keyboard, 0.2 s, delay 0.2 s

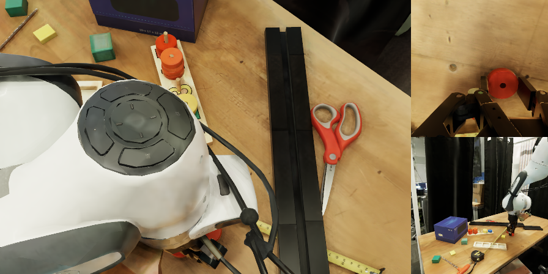R -46 553 123, 0 100 0, -82 0 57, 36. Camera 568, -2 89 46, 100 2 0

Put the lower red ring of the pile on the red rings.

> a3 r23 w28 q3 x36
